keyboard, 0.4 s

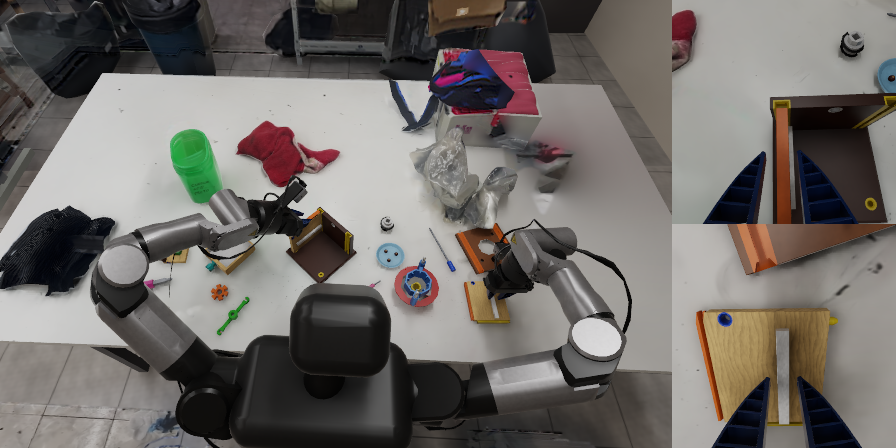R 453 1015 418, -2 100 -1, 100 2 0, 23. L -98 909 621, 50 72 48, 70 -1 -72, 27. Camera 1051, 0 83 55, 100 0 0

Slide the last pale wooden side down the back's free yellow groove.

R> f7
